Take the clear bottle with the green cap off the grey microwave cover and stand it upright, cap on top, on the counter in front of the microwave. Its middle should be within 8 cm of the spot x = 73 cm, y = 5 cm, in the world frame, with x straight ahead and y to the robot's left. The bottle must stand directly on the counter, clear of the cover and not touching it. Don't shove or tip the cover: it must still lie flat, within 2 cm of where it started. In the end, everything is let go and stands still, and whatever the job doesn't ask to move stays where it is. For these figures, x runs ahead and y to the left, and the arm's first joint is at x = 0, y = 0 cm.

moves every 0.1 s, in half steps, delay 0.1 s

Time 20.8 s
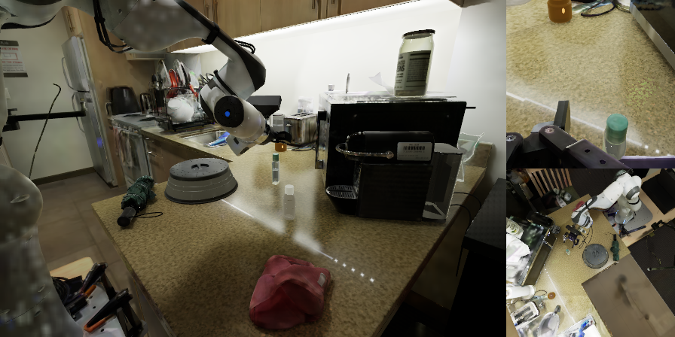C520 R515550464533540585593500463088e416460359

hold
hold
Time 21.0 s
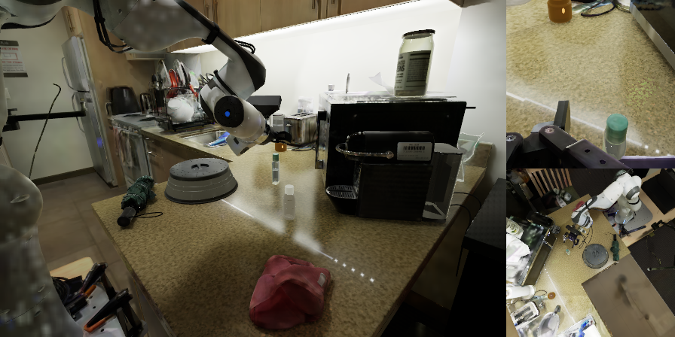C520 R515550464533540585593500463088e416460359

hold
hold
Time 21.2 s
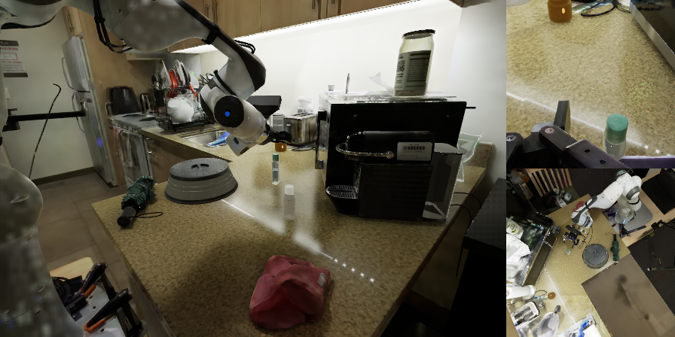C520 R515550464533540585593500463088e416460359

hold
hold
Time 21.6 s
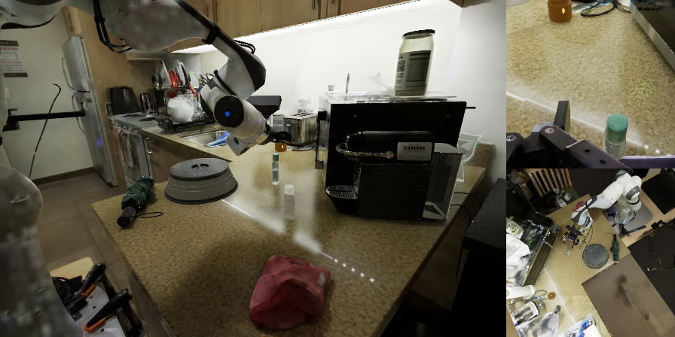C520 R515550464533540585593500463088e416460359

hold
hold
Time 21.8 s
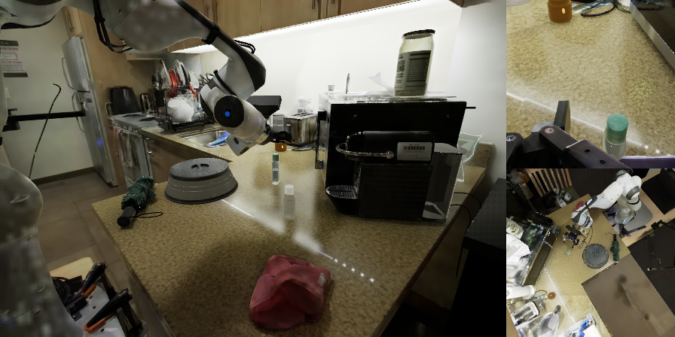C520 R515550464533540585593500463088e416460359

done
